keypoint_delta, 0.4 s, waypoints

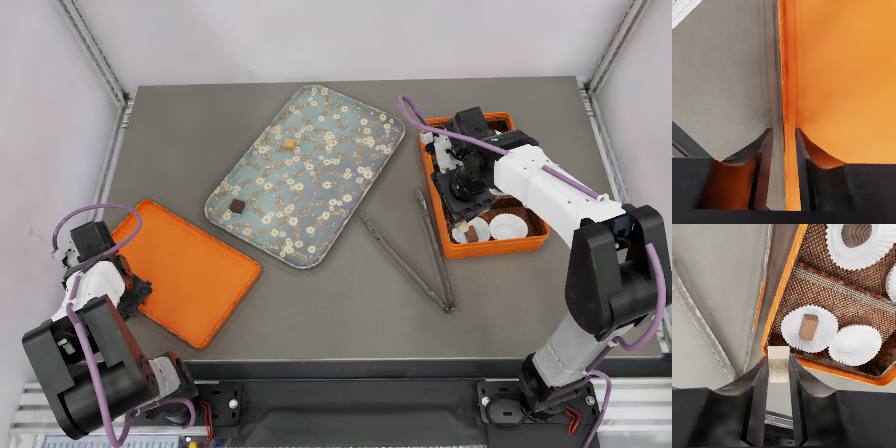R 200 843 484, -11 96 26, 90 -1 43, 20. L -426 927 350, -35 91 22, 54 1 84, 23. Camera 951, -3 87 49, 100 4 0

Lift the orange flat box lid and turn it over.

R580504509518500516510501495 L500504500488500479513500517
